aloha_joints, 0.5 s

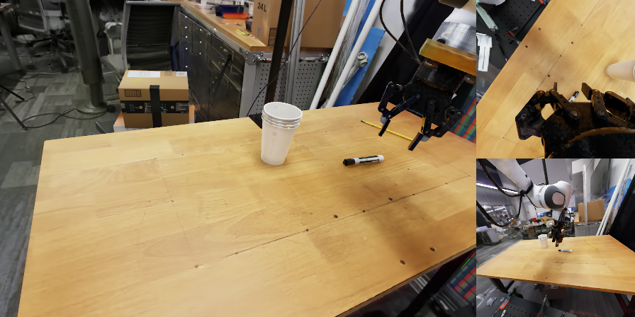R joints -10 -3 -9 -132 16 120 18, 455 -100 129, -6 29 -96, 74 65 15, 55. Camera 99 393 383, 76 -32 -56, -32 -94 10
[-0.183, -0.050, -0.150, -2.306, 0.286, 2.091, 0.322, 0.66]

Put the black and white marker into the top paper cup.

[-0.278, 0.290, -0.214, -1.958, 0.494, 1.889, 0.508, 0.66]
